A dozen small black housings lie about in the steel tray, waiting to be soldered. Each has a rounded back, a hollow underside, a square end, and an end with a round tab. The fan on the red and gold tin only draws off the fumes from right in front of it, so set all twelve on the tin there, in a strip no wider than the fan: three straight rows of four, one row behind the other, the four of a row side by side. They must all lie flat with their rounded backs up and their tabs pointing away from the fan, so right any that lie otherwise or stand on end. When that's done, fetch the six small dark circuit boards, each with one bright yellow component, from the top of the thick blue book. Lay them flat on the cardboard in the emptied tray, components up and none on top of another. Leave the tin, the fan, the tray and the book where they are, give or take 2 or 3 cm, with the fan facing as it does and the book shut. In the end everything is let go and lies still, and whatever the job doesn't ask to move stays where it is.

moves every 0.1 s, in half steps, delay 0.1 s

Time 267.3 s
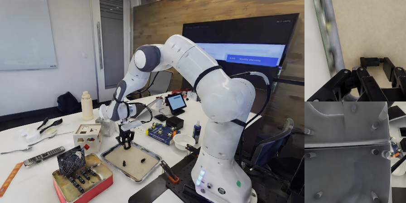C520 R467664457519596479426500433033e506510412

R502474498513476513490
R506474494519466521490
R513476485523458525490
R517476479521456529490
R517474473519454531490
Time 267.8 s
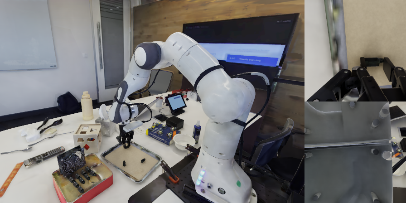C520 R466664459511599493439501421033e507507412

R515472473518454533490
R515472473516454535490
R515472473514454535490
R515472473512454537490
R513472475510452538490
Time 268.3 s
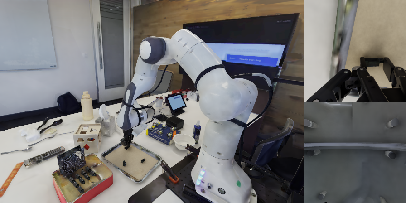C520 R467664458493600504462501407033e515504417

R511472475508452540490
R505474480508454540490
R499476482506454542490
R493478482506454544490
R487478483504456546490
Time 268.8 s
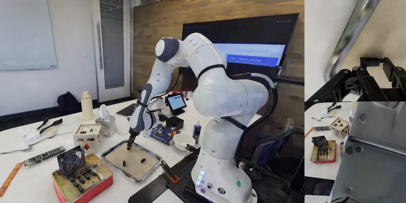C520 R470663456472596501490498401033e535508429

R483478485502456548490
R481476489502456548490
R480476491500458548490
R476474497498458548490
R472474503496458548490
